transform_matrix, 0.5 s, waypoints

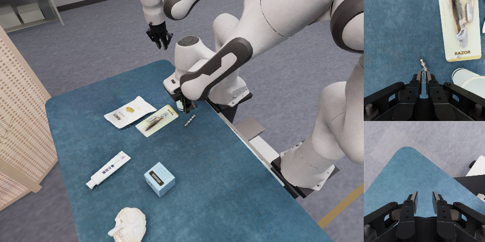R 183 -543 213, -19 -13 -97, -60 80 1, 26. L 257 -192 118, -1 -1 -100, -1 -100 1, 7. Camera 581 306 795, -32 -53 -79, -86 52 0
right matrix: -0.777 -0.601 -0.187 0.183 -0.586 0.799 -0.135 -0.543 0.231 0.005 -0.973 0.213; gripper: 0.026
left matrix: 1.000 -0.010 -0.008 0.257 -0.010 -1.000 -0.012 -0.192 -0.008 0.012 -1.000 0.118; gripper: 0.007

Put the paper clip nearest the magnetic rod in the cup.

left matrix: 0.998 -0.061 -0.002 0.230 -0.061 -0.998 0.001 -0.256 -0.002 -0.001 -1.000 0.126; gripper: 0.000
